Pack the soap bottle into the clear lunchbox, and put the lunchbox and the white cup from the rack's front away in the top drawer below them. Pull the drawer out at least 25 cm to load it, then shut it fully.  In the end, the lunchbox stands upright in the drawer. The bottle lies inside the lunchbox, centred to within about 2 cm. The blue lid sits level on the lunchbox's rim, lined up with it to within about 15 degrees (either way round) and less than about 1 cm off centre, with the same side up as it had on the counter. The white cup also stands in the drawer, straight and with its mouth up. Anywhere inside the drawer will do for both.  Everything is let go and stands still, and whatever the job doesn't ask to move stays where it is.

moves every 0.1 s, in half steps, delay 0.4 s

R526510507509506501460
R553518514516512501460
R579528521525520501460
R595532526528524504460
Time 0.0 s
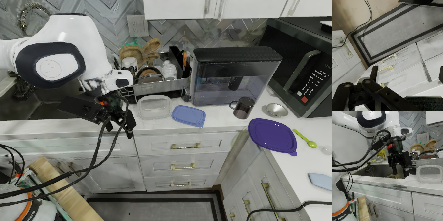C544 R464606330515598484414521546088e365515265

R602532528528524504460
R582522523520518503469
R582522523521516501479
R586522528523516500488
R597524530528518501500
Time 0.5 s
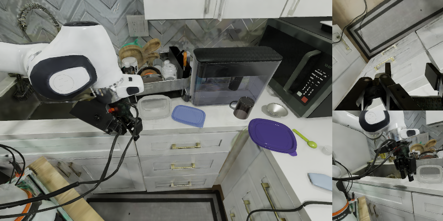C544 R473610332515599494418515555050e370514268

R581518522521514501500
R585520522521514501500
R590522530522516502500
R599524533526518500500
R583520526519514500500
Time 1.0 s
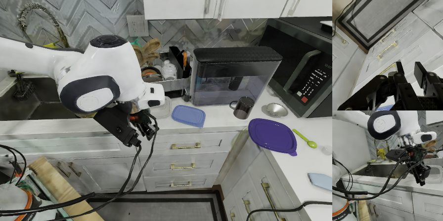C544 R487615336514599507425506566024e379512275

R588522524519514500500
R592522529522516499500
R603524531526518500500
R587520523518512497500
R590528523521516497500
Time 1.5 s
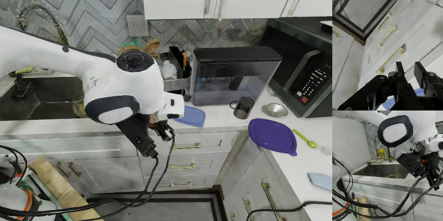C544 R500619339515597520434495575024e389512282

R594534528525520497500
R586532525525518497500
R573544519528522496500
R560556516533526497500
R539566513537530497500
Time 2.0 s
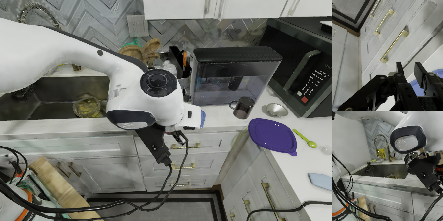C544 R512624343517593533443482580024e399514291

R525572509539532498500
R515574507540534497500
R506576506540534497500
R500576504540534497500
R497576505542532498500
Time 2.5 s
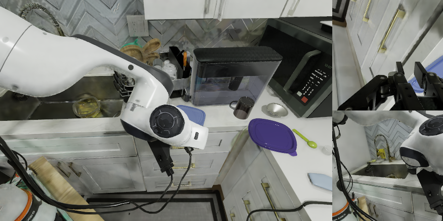C544 R520632347522585548455465582024e407518300

R496572507543532499500
R497572505543532499500
R498572503543534499500
R500568504542532498500
R501550503530524497500
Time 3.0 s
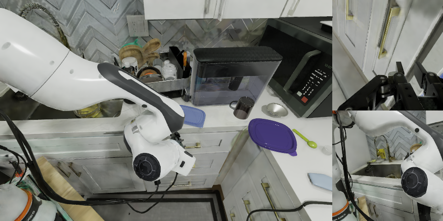C544 R520648350536568564475441577024e415523305

R502544501525520497500
R505534503524518496500
R505530503522518495500
R502528501519516496500
R503520499514512497500
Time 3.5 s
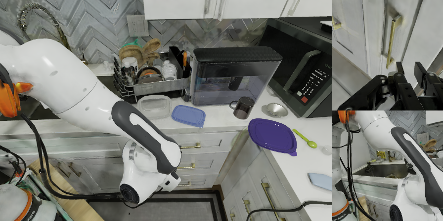C544 R518661351548552571490423563024e424529309

R504516498512510496500
R506512499512510496500
R504512498512510496500
R501514498512510496500
R501516498511510497500
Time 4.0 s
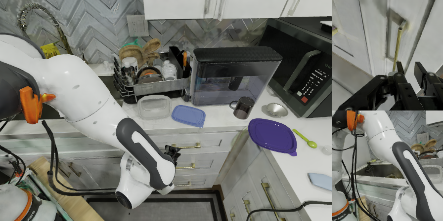C544 R517667352555543572495416554024e429534312

R502510497509508496500
R505506496505506496500
R505500496503504495500
R507496497502504497500
R507494497
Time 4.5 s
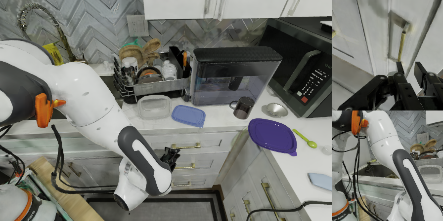C544 R517670352558538572498413548024e432537313

R507494497
R504494498
R504496498
hold
hold
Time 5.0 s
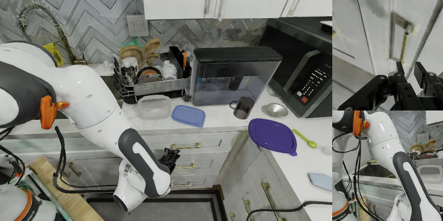C544 R517671352559537571499412547024e433538313

hold
hold
R508506514
R517514525
R529522537
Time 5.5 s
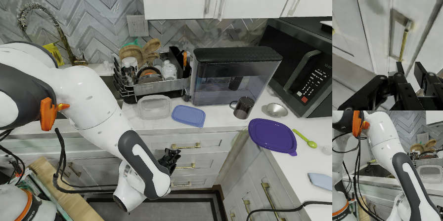C544 R518670352560536571498412547024e433538312

R536530544
R537536539
R534538536
R532538532493500503500
R528534527493502503500
R525530525495500504500
R521526520
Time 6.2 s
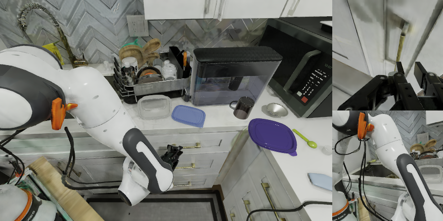C544 R521671357561534572497411545024e435540314

R520524517495500504500
R520524517495500504500
R521524520495500504500e513518506
R517522518495500504500e512516503
R514520511
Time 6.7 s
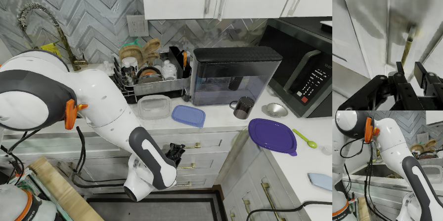C544 R525674361561534571496411545024e437544316

R514518504
R512516500
R510516499
R509516501
R508514503
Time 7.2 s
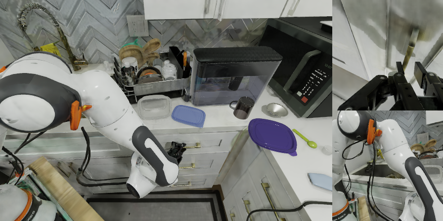C544 R526675364561534572497411545024e438545317

R506510501
R504506500
hold
hold
hold
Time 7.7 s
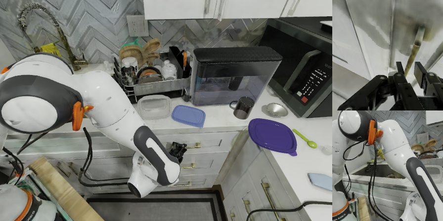C544 R527676364561536571498412547024e438546317

hold
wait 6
R498498499502500501476
R498498499502500501476
R497498501502500501480
R497500498499500502490
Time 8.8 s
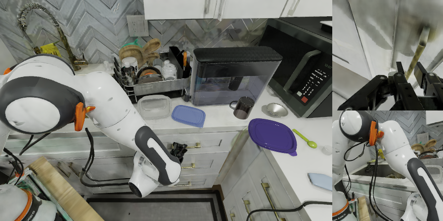C544 R528677364561536571498412547024e439547317

R498502496499500502492
R497502498499500502492
R497502498499500502492
R497502498
R497502498
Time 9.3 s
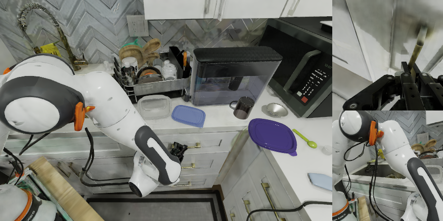C544 R528677364561536571498412547009e439547317

R497502498
R497502498
R497502470
R498502442
R500502413
R501502388
R503502377
R502502372
R503502374
R501502381
R502502386
R501502388
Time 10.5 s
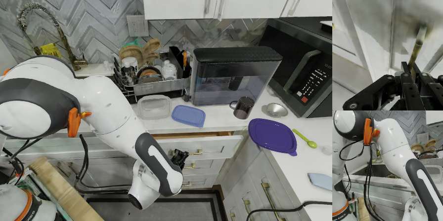C544 R528677352560537571498412547009e440546313

R501502392
R501502392
R501502392
R502502395
R502502395
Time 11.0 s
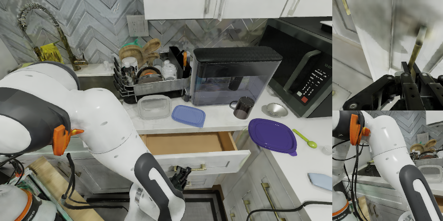C544 R529676332561538570499412548009e442545306

R501502404
R500502417506498499492
R500504432506498499492
R498504454506496499492
R498504466506496499492
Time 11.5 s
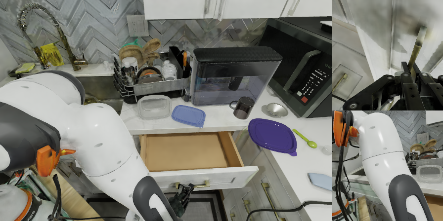C544 R530676313561538569499413549009e445546299

R498504473506496499492
R497504475507494500492
R497504475507494500492
R497504475506496499492
R496504472506496499492
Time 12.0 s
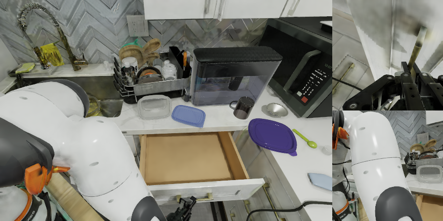C544 R531676302562538568499413549009e447547295

R498504473506496499492
R497504475506496499492
R497504479506496499492
R496504483506496499492
R496504491506496499492
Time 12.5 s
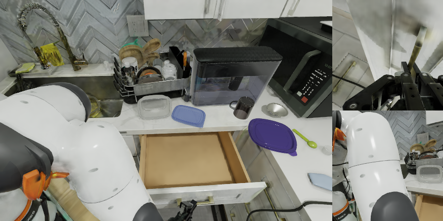C544 R531676298562538569499413549009e447548293

R495504492506496499492
R496504495503496499492
R496504495
R497504498
R494504501
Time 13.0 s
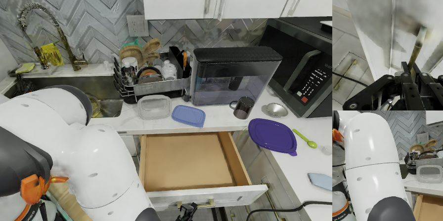C544 R531676296562537569499412548009e448549292

R495504504
R497504505
R497504505
R497504505
R495504504
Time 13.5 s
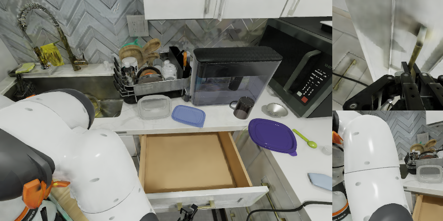C544 R531676295562536570498412547009e449550292

R495504504
R495504504500498500516
R495504504500498500516
R497504505500498500515
R508492505501502498506
R512486507
R512488507
R512488507
R512488507
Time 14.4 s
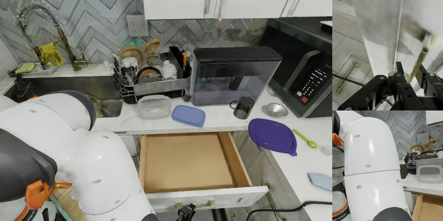C544 R529678294560537571499412547025e449551291

R512488507
R509488508
R507490507
R504494505
R502496501
R491494488502504501500
R482490477501508503500
R471478463502514508500
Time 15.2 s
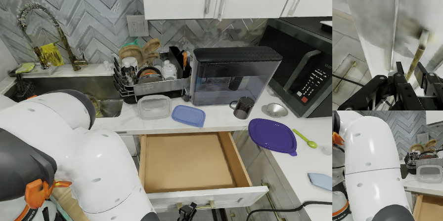C544 R531677296560536571498412547025e449550292

R461468452503520511500
R462448451504528517500
R465432457506534520500
R472414473509542524500
R477402488509546527500
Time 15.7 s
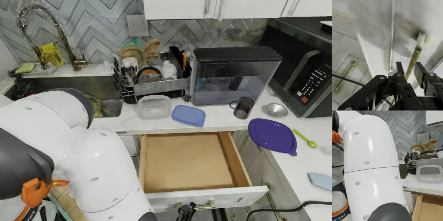C544 R529676295562537570500411546024e447548292

R478394498509548527500
R475390503511548528500
R472390504511544528500
R470394503512542526500
R461406518511526521500
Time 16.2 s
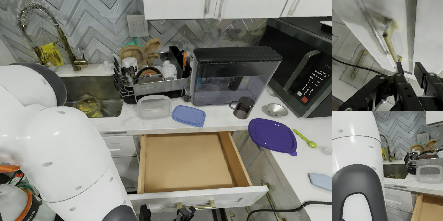C544 R527666290570543556521411541024e436535291

R450420535511512516500
R440442555508492510500
R434462565506478506500
R438474562505472503500
R438480562503468502500
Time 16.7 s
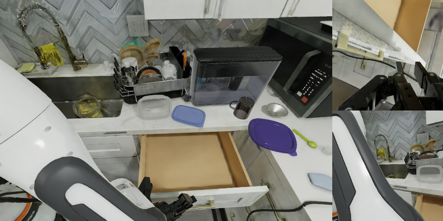C544 R524648294574553542544415530024e416520291

R439480568503464502500
R441480569506464501500
R443476573506462501500
R442474575507462500500
R446474572507464500500
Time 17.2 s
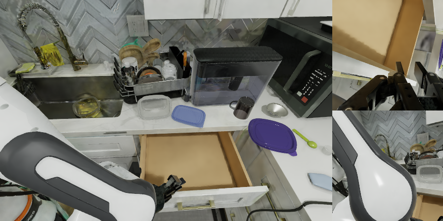C544 R516642305568553551543415532024e405516288

R449468574507464500516
R454464577506462501516
R459460573506464501512
R462448587506458501500
R467436599506454501500
